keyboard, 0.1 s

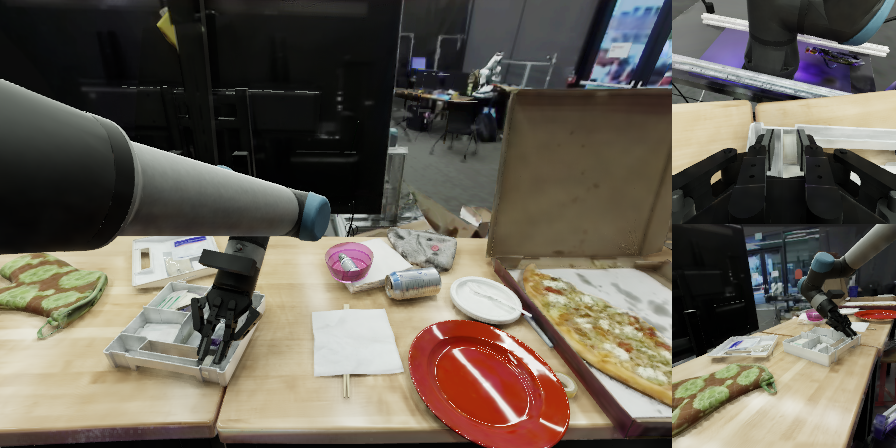R -201 467 398, -18 63 -75, -98 -10 16, 21. Camera 518, 1 47 88, 100 -3 0

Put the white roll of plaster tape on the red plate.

> r1 k1 l4
